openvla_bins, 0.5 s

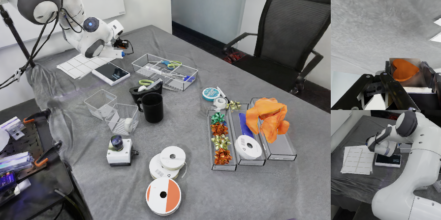R -253 -372 1218, 18 -3 98, -98 -11 17, 50. Camera 611, -6 -73 -68

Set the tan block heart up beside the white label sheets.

129 140 138 131 129 128 27
